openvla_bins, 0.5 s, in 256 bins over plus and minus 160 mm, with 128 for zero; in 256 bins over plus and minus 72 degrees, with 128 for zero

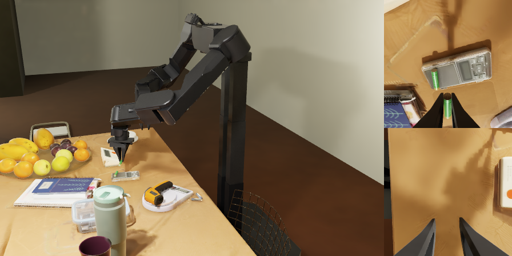R -229 -2 2006, 7 99 -8, -93 3 -36, 29. L -305 135 1767, -2 97 22, 100 4 -7, 9. Base. Camera 817, 0 -94 -34

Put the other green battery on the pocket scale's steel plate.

128 128 128 128 128 128 77 127 157 135 127 127 128 7 128 128 128
